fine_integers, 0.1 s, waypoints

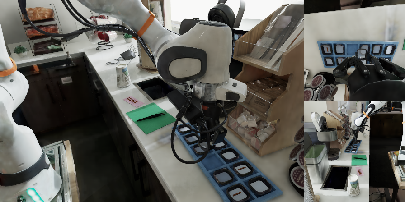R 513 -199 55, 2 0 -100, 15 99 0, 41. Camera 193 -551 468, 34 80 -49, 89 -44 -9
51255,-19912,5521,2289,31148,-10,4140

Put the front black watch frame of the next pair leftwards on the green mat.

49869,-15107,6540,2100,31241,-23,124
